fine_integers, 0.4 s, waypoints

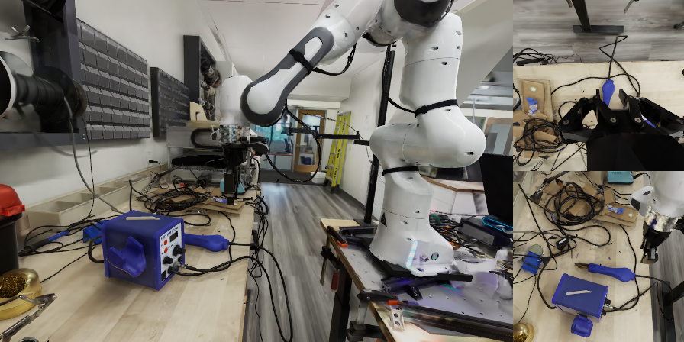R 498 -26 158, 0 2 -100, 4 100 2, 50. Camera 417 566 361, 2 -98 -19, -100 -3 5
49761,-2621,15799,-665,-31373,-283,4968

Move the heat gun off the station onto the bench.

49540,-3461,16114,-1150,-31308,2,4956
